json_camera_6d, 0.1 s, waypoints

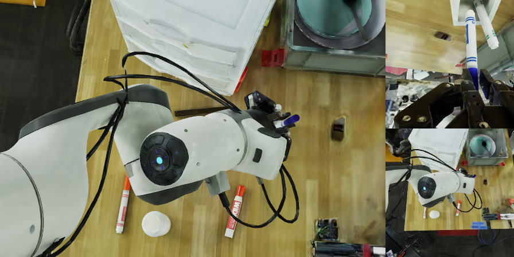R 176 -11 776, 62 -14 77, -37 -92 13, 13. Camera 955, 0 -24 -97
{"arm": {"position": [0.176, -0.011, 0.776], "rotation": [-0.692, 0.365, 0.623, -0.368, -0.920, 0.131], "gripper": 0.013}}

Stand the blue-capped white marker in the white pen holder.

{"arm": {"position": [0.178, 0.001, 0.834], "rotation": [-0.686, 0.364, 0.630, -0.372, -0.920, 0.127], "gripper": 0.000}}
